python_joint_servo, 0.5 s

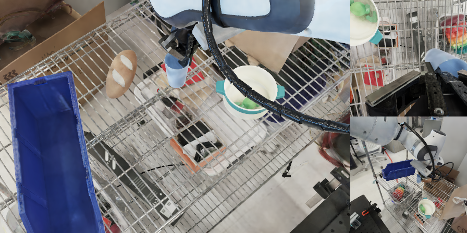R joints 9 40 -12 -85 17 122 -10, 710 26 201, -2 13 -99, 0 99 13, 5. Camera 337 332 855, 38 -28 -88, -60 -80 0
arm.servo_j([0.159, 0.698, -0.208, -1.484, 0.304, 2.123, -0.173])
arm.gripper.move(0.005)

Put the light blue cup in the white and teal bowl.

arm.servo_j([0.063, 0.928, -0.285, -1.357, 0.435, 2.270, 0.190])
arm.gripper.move(0.000)
